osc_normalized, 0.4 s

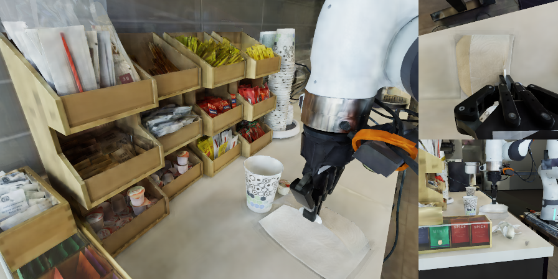R 456 166 92, -1 1 -100, 25 97 1, 9. Camera 402 527 386, 56 -71 -43, -79 -62 -1

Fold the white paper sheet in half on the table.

[0.016, 0.069, -0.189, 0.000, 0.000, 0.000, 0.92]
